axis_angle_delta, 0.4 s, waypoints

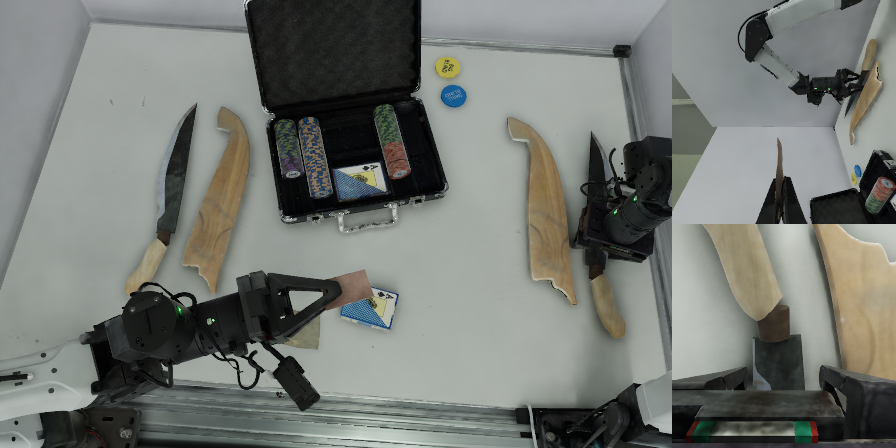R 303 -441 13, -2 1 -100, 30 95 1, 58. L 146 14 291, 28 -96 8, 7 -6 -100, 4. Camera -5 7 851, 38 0 -92, 1 -100 0

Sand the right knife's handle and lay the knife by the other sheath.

right position: 0.4 0.0 -0.3; rotation: -0.24 -0.85 0.46 1.1; gripper: 2.7
left position: -0.2 -0.1 0.1; rotation: -0.47 -0.16 -0.87 0.4; gripper: 0.0
